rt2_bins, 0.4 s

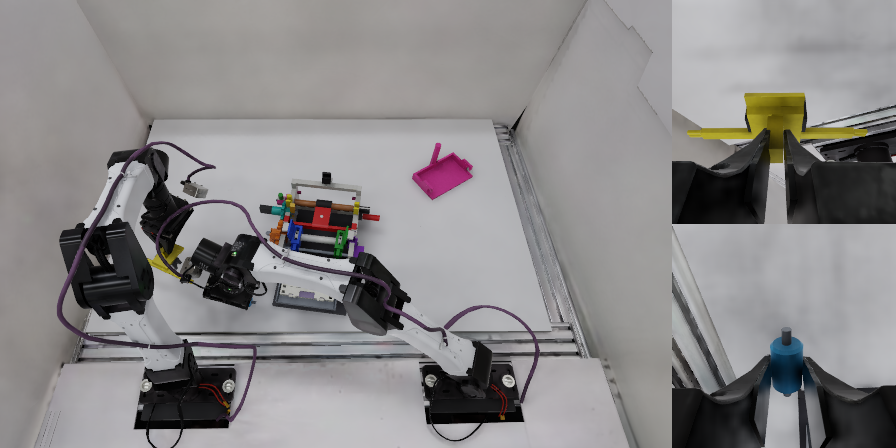R 183 203 46, 7 35 -93, 98 -19 0, 23. L 289 373 115, -4 2 -100, -43 -90 0, 12. Camera -170 -14 946, 53 -1 -85, -1 -100 0

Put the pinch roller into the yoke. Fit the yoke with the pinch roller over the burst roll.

0 128 128 122 128 128 128 255 128 128 128 128 128 128 255
